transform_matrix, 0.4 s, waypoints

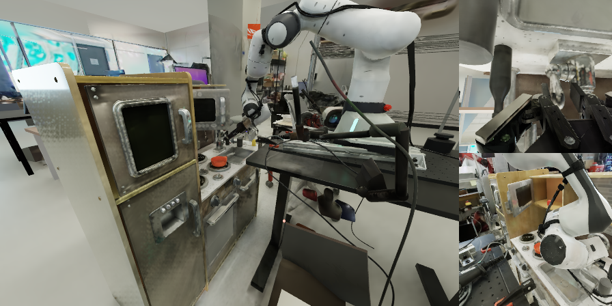R 685 -63 81, 77 20 -61, -25 97 0, 34. Camera 41 832 428, 53 -76 -38, -82 -57 0
matrix: -0.589 -0.251 0.768 0.685 -0.153 0.968 0.198 -0.063 -0.793 -0.001 -0.609 0.081; gripper: 0.034

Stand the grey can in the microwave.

matrix: -0.606 -0.295 0.739 0.650 -0.187 0.956 0.228 -0.068 -0.773 0.000 -0.634 0.106
